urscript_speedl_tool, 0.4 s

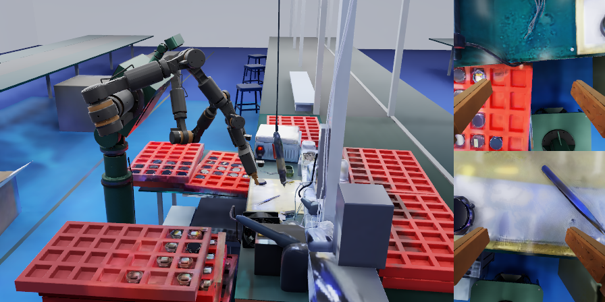R 124 740 1683, 38 92 -1, 0 -1 -100, 61. L 81 707 1937, 33 94 -5, -19 2 -98, 66. Camera 810, 0 34 94, 100 0 0

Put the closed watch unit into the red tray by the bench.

speedl(in_tool([-0.042, 0.235, -0.065, 0.32, 0.00, -0.82]), a=5) # right
rq_move(42) # right
speedl(in_tool([0.110, 0.179, 0.058, 0.00, -0.11, 0.03]), a=5) # left
rq_move(28) # left
